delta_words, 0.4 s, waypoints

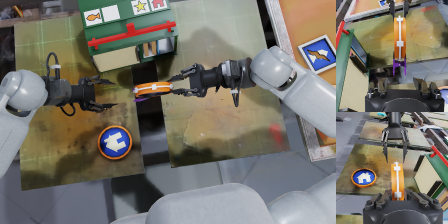R 2 968 314, -81 59 2, -11 -18 98, 27. L -163 1008 303, 65 73 21, 11 18 -98, 60. Camera 1153, 0 97 24, 100 0 0

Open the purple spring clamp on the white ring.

R right 0 tipaway 0 close 27 L right 38 down 64 away 17 tipaway 1 cw 6 tipright 25 close 1
